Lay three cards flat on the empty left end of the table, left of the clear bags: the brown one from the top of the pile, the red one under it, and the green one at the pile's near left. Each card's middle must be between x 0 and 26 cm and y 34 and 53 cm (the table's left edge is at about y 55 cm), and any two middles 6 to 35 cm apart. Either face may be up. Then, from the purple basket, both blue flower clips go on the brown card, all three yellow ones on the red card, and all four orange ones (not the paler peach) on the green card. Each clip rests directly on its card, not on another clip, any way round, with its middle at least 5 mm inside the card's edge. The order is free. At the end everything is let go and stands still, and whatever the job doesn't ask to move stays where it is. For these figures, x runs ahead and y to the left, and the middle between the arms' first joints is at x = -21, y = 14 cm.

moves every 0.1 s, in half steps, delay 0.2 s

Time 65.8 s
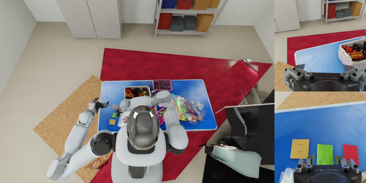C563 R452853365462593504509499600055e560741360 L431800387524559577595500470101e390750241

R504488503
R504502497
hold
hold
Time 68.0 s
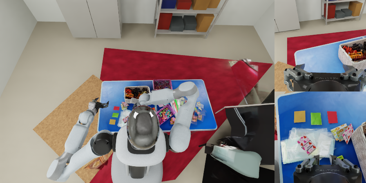C563 R498834368466594504518502598028e596708358 L431800387524559577595500470101e390750241

R575504506497504496500
R575506506
R573506502498504498500
R573506502e526468480
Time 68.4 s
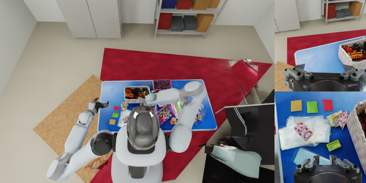C563 R513835369467594503520504598028e603701354 L431800387524559577595500470101e390750241

R571504505498504498500e522466481
R575504506
R573504504499504496500
R573504504
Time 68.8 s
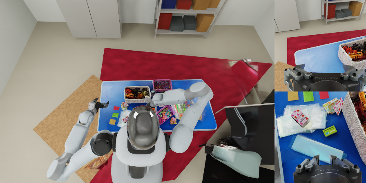C563 R526835369468595502522505597028e609697350 L431800387524559577595500470101e390750241

R569502503498504498500
R573502504
R574502508500504498500
R576504510497506496500
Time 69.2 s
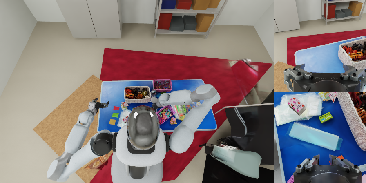C563 R542836369470595502524506597028e617694343 L431800387524559577595500470101e390750241

R574502508
R576502512500504498500
R576502508500506498500
R576500508499506496500e537504459
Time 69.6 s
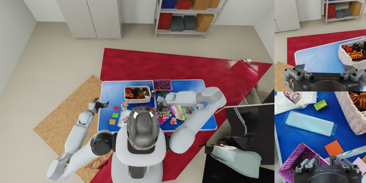C563 R557836370471596501527507596028e624693336 L431800387524559577595500470101e390750241

R576500508e537508459
R572500511500504498500
R574504510498506498500
R574508508497506496500
